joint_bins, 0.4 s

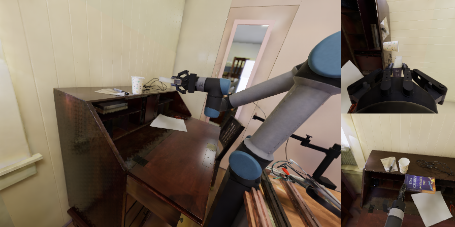R joints -200 -102 139 -212 -75 -91, 509 25 380, 99 -9 -9, 9 -1 100, 28. Camera 193 678 422, 39 -86 -32, -87 -46 17

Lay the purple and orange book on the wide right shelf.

108 154 119 113 150 125 0
